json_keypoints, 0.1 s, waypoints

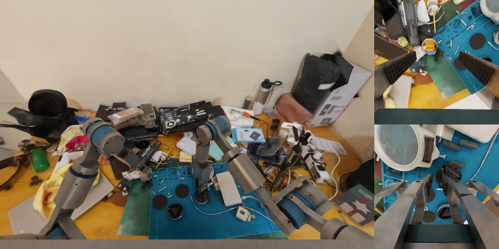R 413 -48 43, 0 0 -100, -90 -44 0, 21. L 454 209 120, 22 -14 -97, -50 -87 1, 93. Base. Camera 50 2 766, 74 1 -67, 0 -100 -1
{"right": {"points": [412.8, -48.0, 162.9, 431.1, -38.8, 43.0, 394.6, -56.5, 42.9]}, "left": {"points": [427.6, 225.2, 235.8, 426.2, 159.8, 120.4, 482.3, 257.8, 119.4]}, "base": [0.0, 0.0, 0.000]}

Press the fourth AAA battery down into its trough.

{"right": {"points": [414.3, -47.2, 161.7, 432.7, -38.7, 41.7, 396.0, -56.2, 41.7]}, "left": {"points": [427.6, 225.4, 235.5, 426.6, 160.1, 120.1, 482.1, 258.4, 119.2]}, "base": [0.0, 0.0, -0.001]}
